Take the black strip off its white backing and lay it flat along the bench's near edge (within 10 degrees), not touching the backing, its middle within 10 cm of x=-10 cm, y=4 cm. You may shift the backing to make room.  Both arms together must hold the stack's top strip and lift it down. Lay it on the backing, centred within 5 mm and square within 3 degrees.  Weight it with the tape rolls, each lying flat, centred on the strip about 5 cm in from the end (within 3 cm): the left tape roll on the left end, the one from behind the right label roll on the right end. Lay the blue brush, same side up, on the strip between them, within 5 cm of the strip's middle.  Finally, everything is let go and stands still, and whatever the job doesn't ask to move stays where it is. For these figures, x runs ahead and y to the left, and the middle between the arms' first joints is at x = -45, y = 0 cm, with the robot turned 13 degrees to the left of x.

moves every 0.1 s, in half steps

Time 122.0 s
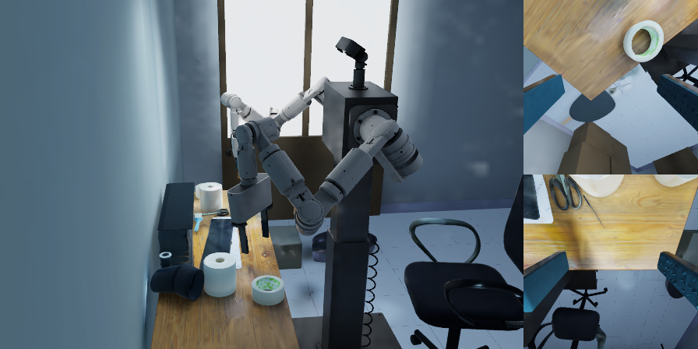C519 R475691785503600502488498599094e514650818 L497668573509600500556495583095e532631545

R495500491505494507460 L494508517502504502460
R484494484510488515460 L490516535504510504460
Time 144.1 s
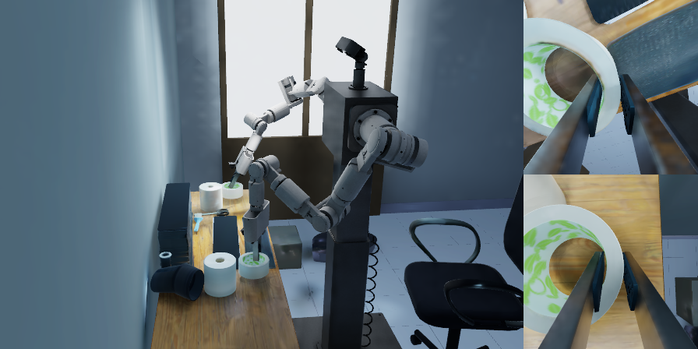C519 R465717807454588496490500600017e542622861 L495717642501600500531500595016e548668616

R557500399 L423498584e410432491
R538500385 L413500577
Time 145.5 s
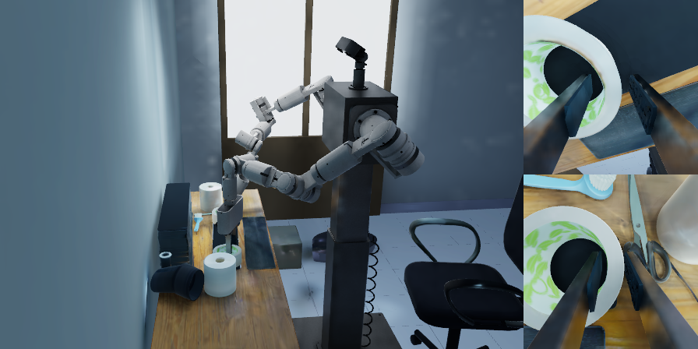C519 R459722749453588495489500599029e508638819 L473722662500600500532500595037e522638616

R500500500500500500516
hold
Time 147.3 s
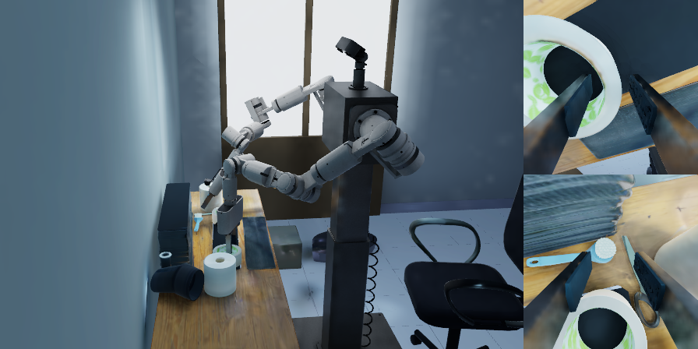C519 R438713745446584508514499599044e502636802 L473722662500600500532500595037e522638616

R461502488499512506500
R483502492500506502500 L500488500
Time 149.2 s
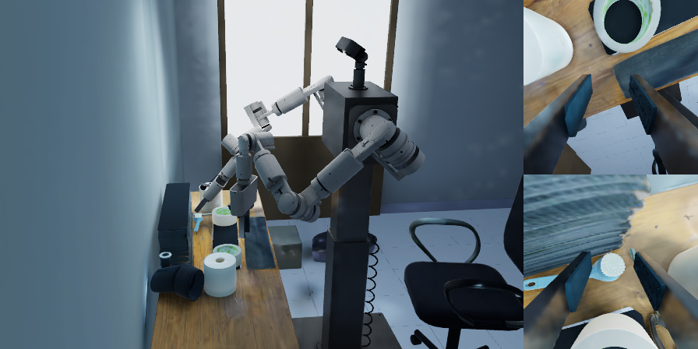C519 R433718743439578511517500598044e503640798 L486694640499600500532500595037e522645593

R496536500503498514500
R498528500503496510500
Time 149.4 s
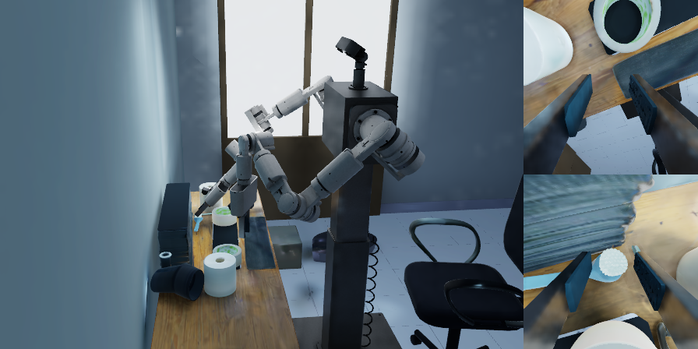C519 R432721743435575511516500599044e505643797 L486694640499600500532500595037e522645593

R500514500502498504460
R500504500500500500460
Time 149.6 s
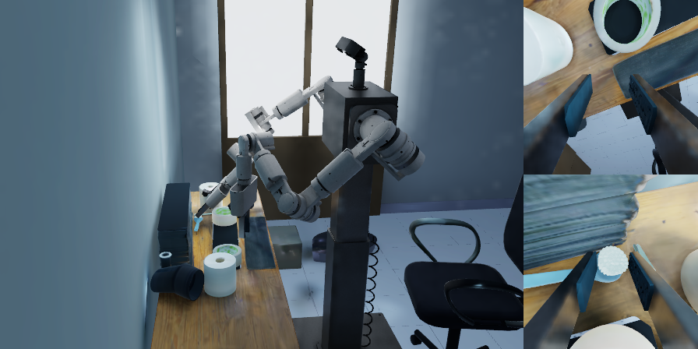C519 R433723743434574511516499599031e506644797 L486694640499600500532500595037e522645593

R500500500500500500468
R500500500500500500471
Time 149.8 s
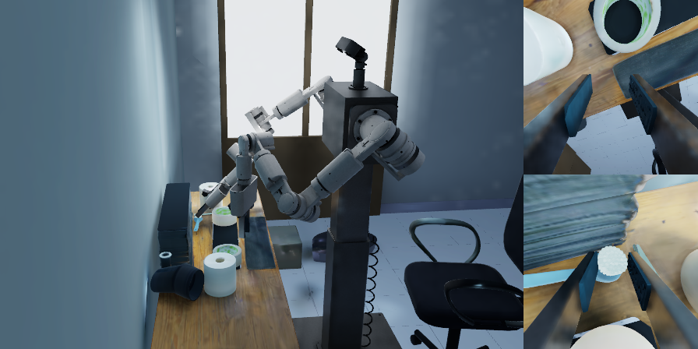C519 R432723743434574511516500599030e506644797 L486694640499600500532500595037e522645593

R500500500500500500471
R500500500500500500471
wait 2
R504480500
R508460501
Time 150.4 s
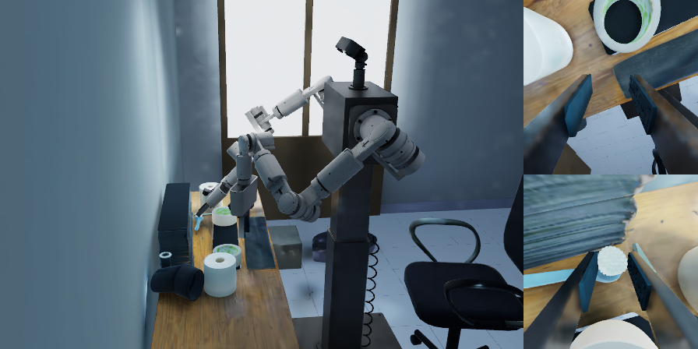C519 R434721743434575511516500599030e505643798 L486694640499600500532500595037e522645593

R508454501
R508454503
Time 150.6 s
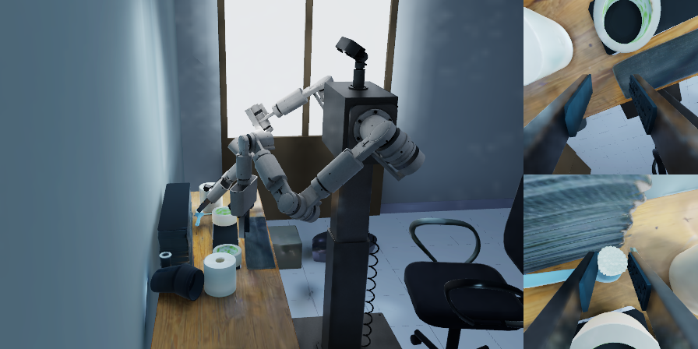C519 R434716743434575511516500599030e504641799 L486694640499600500532500595037e522645593

R504474502
R500494502
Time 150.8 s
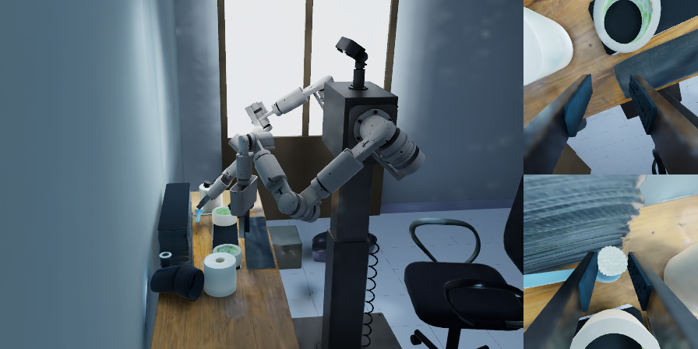C519 R434713743434574510516500599030e503640799 L486694640499600500532500595037e522645593

hold
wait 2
R508500483
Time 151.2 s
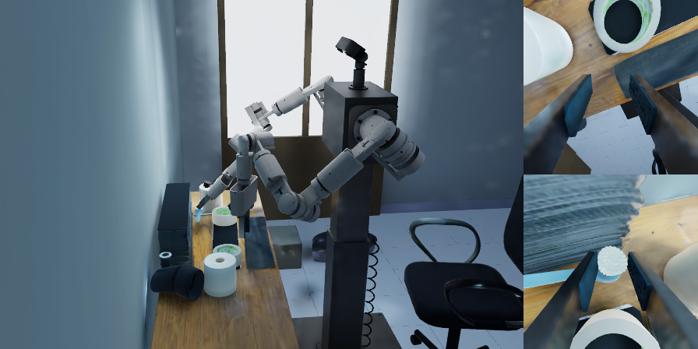C519 R435713743434574511516500599030e503640799 L486694640499600500532500595037e522645593

R514500467
R525500436500496500490
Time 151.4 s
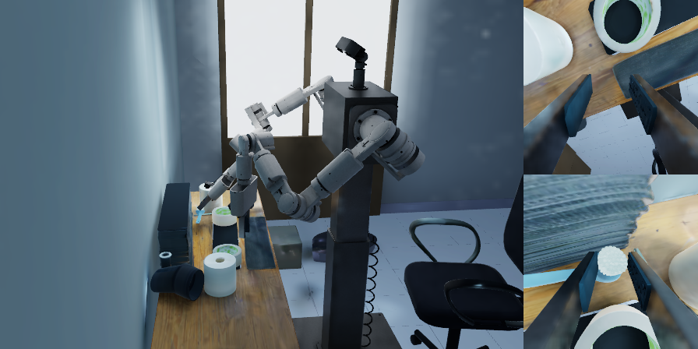C519 R436713738434574511516500599030e503641795 L486694640499600500532500595037e522645593

R536500409
R543500396500496500490
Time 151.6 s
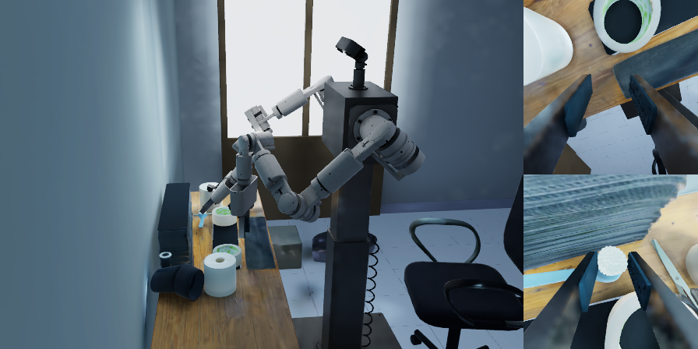C519 R440713728434574510514500599030e504642786 L486694640499600500532500595037e522645593

R544500390
R554502405498496500490
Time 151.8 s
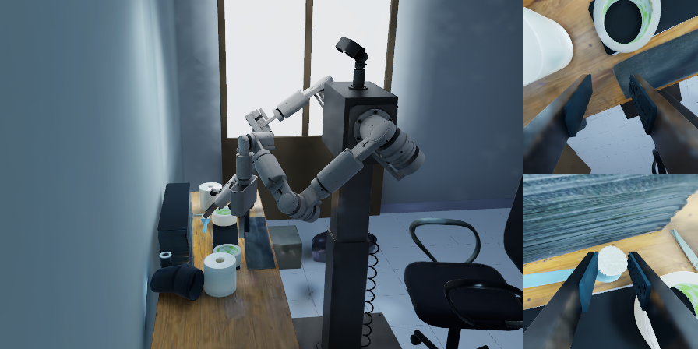C519 R445713717434574509513500599030e506644777 L486694640499600500532500595037e522645593

R567506419498494500490e529526439
R577516452e532536463
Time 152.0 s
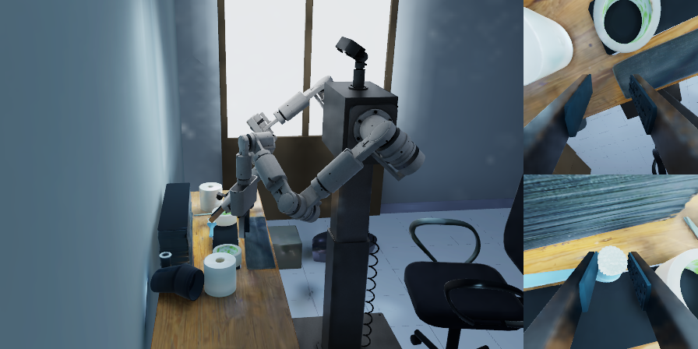C519 R453714710433574508511500599030e508647772 L486694640499600500532500595037e522645593

R583524479500496500490
R559530490
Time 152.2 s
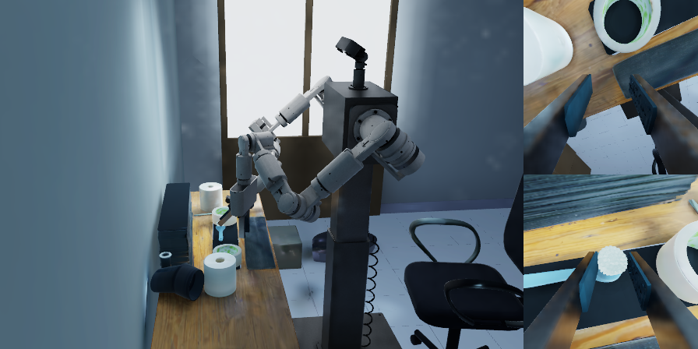C519 R461717708433574507510500600030e511650770 L486694640499600500532500595037e522645593

R533530495
R514522499
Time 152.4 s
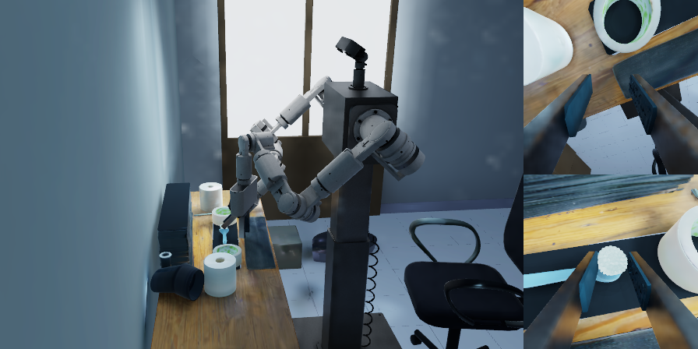C519 R463719708433574507510500600030e513652770 L486694640499600500532500595037e522645593

R502516500
R500508500500500500515
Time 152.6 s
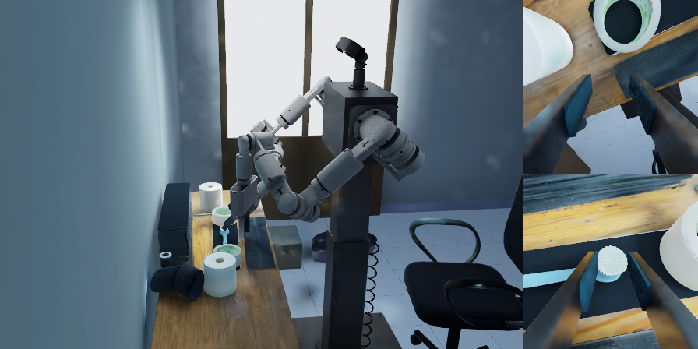C519 R463721708433574506510500600030e513652770 L486694640499600500532500595037e522645593

R500502500500500500515
R500500500500500500511
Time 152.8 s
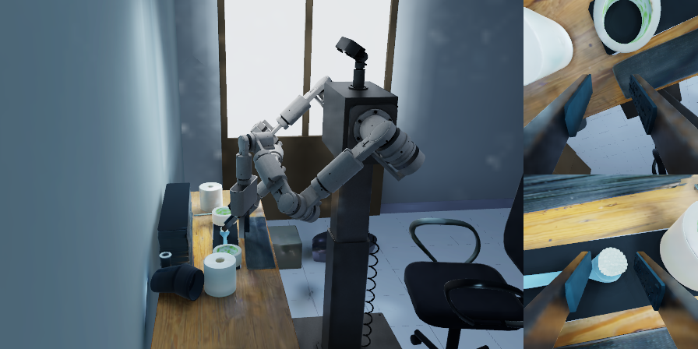C519 R463721708433574507510500600044e513652770 L486694640499600500532500595037e522645593

hold
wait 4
R512486499
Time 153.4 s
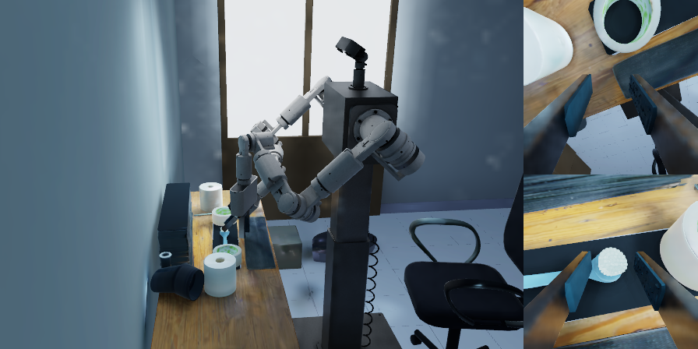C519 R464721708433574507510500600044e513652770 L486694640499600500532500595037e522645593

R522472500
R531452527
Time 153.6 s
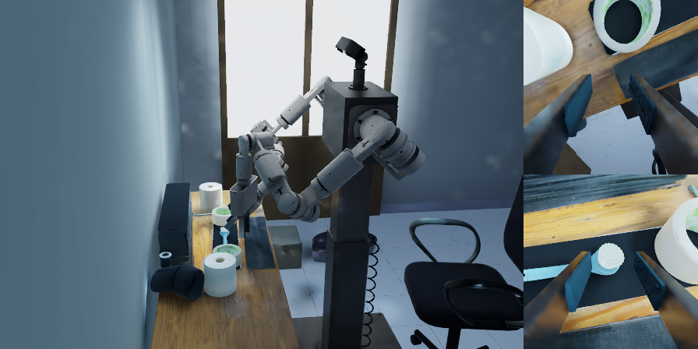C519 R467717709433574506509500600044e513652771 L486694640499600500532500595037e522645593

R536436558
R529432590e480490576
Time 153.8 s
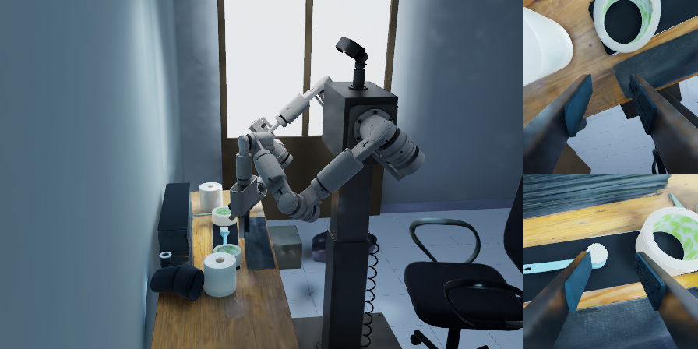C519 R471710716434574506509500600044e510651777 L486694640499600500532500595037e522645593

R520434617e478484598
R514452592
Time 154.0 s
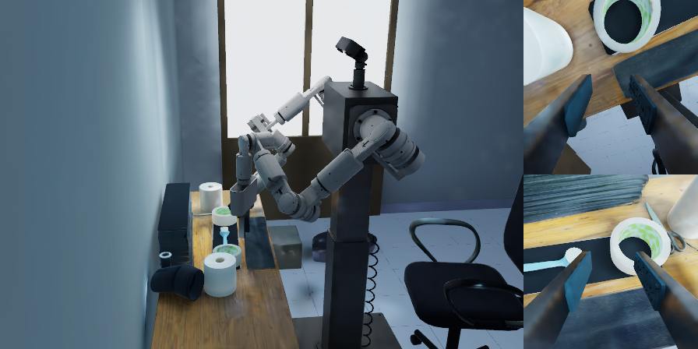C519 R473703728434574506509500600044e508649786 L486694640499600500532500595037e522645593

R508468561
R503486530
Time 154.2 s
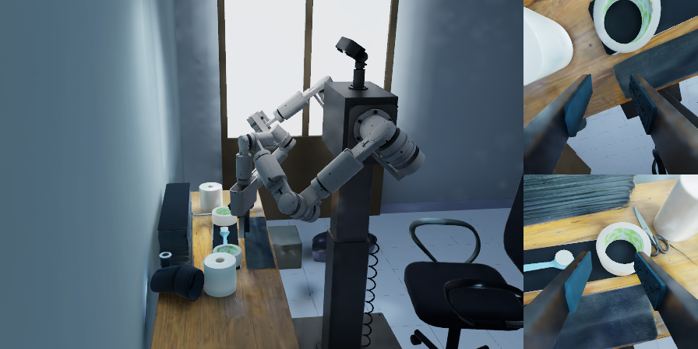C519 R474700733433574506509500600044e507647791 L486694640499600500532500595037e522645593

R499496506e493490505
Re494490499
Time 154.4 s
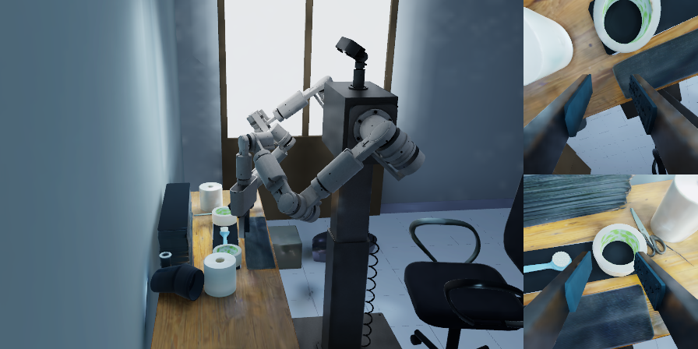C519 R474700734433574507510500600044e507647792 L486694640499600500532500595037e522645593

hold
hold
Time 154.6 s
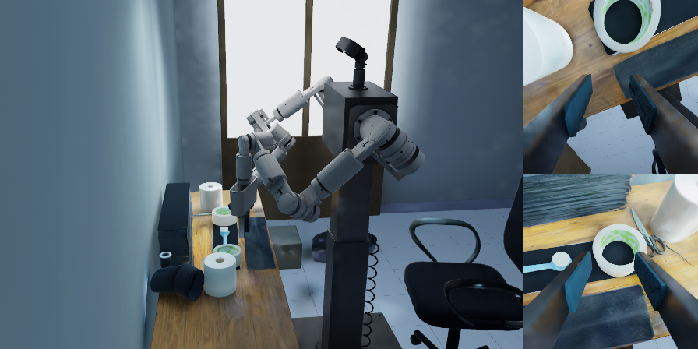C519 R474700734433574507510500600044e506646792 L486694640499600500532500595037e522645593

hold
hold
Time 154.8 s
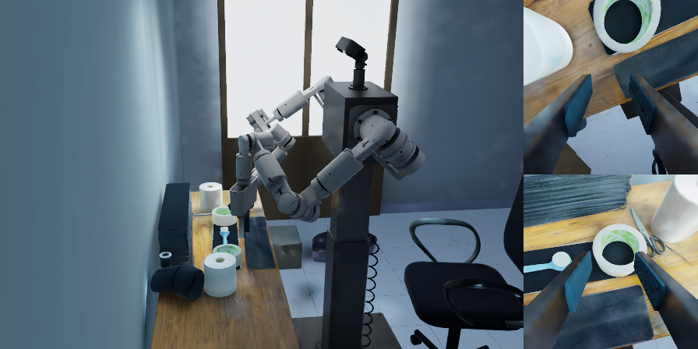C519 R474700734433574507510500600044e506646792 L486694640499600500532500595037e522645593

hold
hold
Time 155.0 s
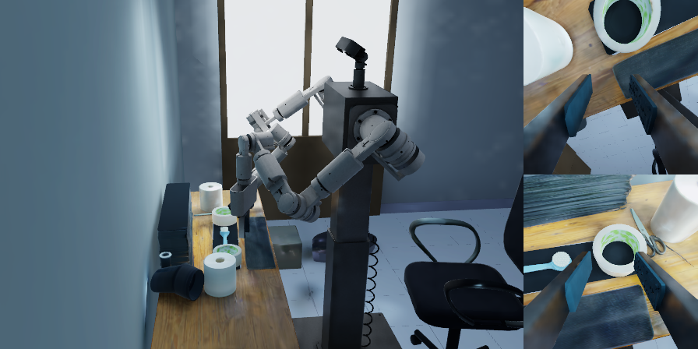C519 R474700734433574507510500600044e506646792 L486694640499600500532500595037e522645593

hold
hold
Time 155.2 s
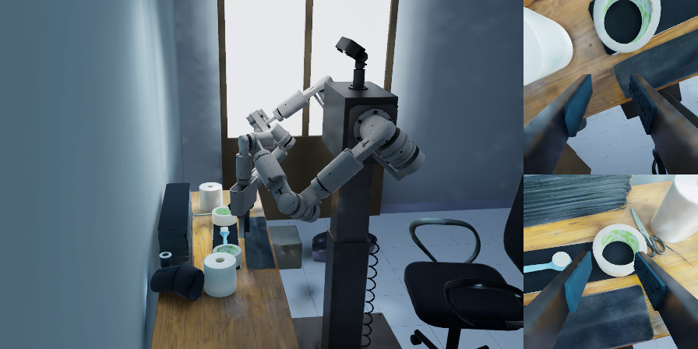C519 R474700734433574507510500600044e506646792 L486694640499600500532500595037e522645593

hold
hold
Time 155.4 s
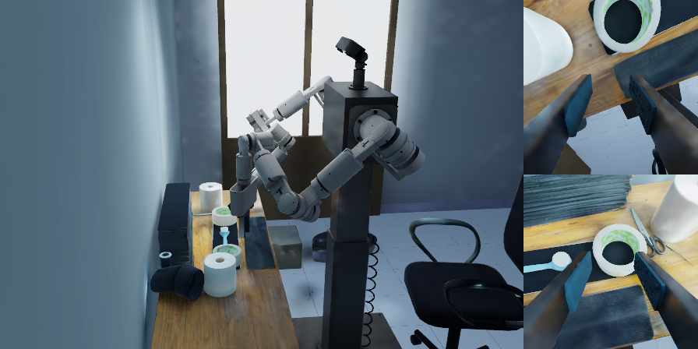C519 R474700734433574507510500600044e506646792 L486694640499600500532500595037e522645593

hold
hold
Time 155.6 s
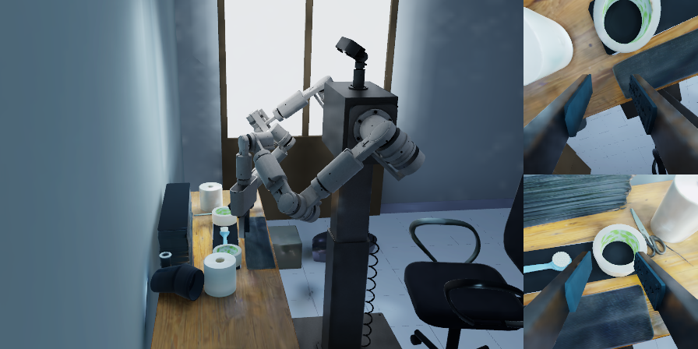C519 R474700734433574507510500600044e506646792 L486694640499600500532500595037e522645593

done
